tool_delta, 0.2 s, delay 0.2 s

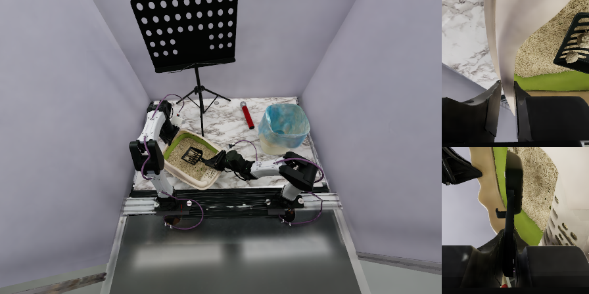R -85 833 354, -80 37 48, 32 93 -17, 12. L -315 819 472, 0 100 2, 87 1 -50, 18. Camera 961, -2 88 47, 100 2 0

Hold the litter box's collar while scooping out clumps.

R493488473520503501488 L500500500500500500482
